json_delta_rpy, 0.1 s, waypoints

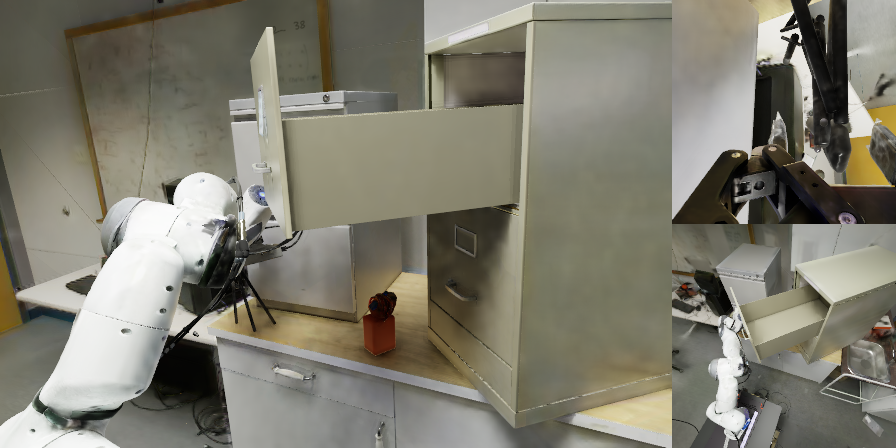R 714 436 221, 31 70 -64, -91 41 1, 60. Camera -177 -528 627, 81 53 -25, 53 -84 -6

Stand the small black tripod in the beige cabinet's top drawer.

{"arm": {"position": {"x": -2.2, "y": -0.5, "z": -0.1}, "rotation": {"roll": -0.2, "pitch": 0.0, "yaw": -0.6}, "grip": 0.24}}
